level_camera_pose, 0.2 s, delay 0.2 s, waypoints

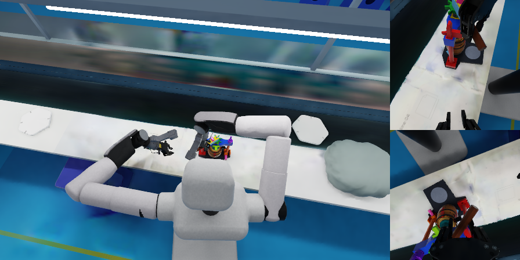R 14 1074 463, 0 100 -1, -85 0 52, 33. L -166 1133 472, 49 87 11, 21 1 -98, 23. Camera 1297, -2 88 47, 100 2 0
R503769366500600499415500552033 L458783368549587511521501402023

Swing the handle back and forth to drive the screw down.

R523768355500600500400500506033 L458783368549586511521501402023
